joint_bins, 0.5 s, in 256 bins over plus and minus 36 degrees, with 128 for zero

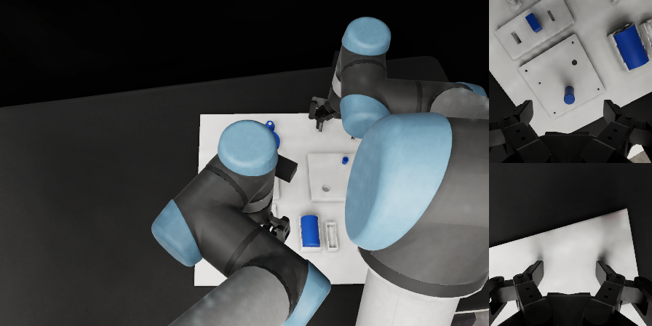R joints -196 -57 101 -134 -90 10, 628 -293 18, 0 0 -100, -45 -89 0, 65. L joints -231 -76 117 -131 -90 -10, 419 -52 88, 0 -1 -100, -65 -76 1, 85. Camera 116 16 900, 47 -9 -88, -20 -98 0

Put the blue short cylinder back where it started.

128 128 128 128 128 128 195 127 131 130 124 129 127 135
